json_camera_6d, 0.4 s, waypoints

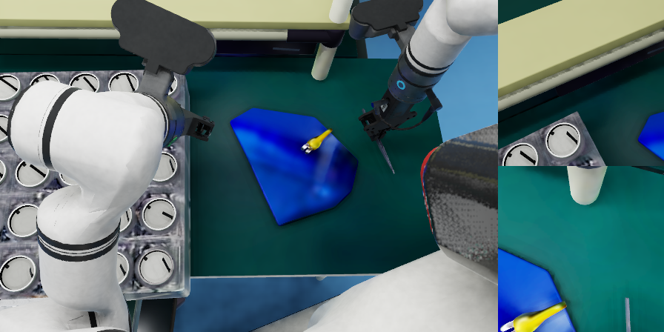R 212 -55 743, -5 39 92, 95 -28 17, 5. L -83 -68 614, 9 -15 99, 91 42 -2, 38. Camera 700, 4 -39 -92
{"right": {"position": [0.212, -0.055, 0.743], "rotation": [-0.320, -0.878, 0.356, 0.946, -0.278, 0.165], "gripper": 0.005}, "left": {"position": [-0.083, -0.068, 0.614], "rotation": [0.406, -0.898, -0.170, 0.910, 0.415, -0.023], "gripper": 0.038}}

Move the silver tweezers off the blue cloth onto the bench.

{"right": {"position": [0.266, -0.065, 0.755], "rotation": [-0.172, -0.910, 0.377, 0.984, -0.142, 0.107], "gripper": 0.002}, "left": {"position": [-0.022, -0.064, 0.639], "rotation": [0.527, -0.847, -0.075, 0.841, 0.532, -0.098], "gripper": 0.038}}
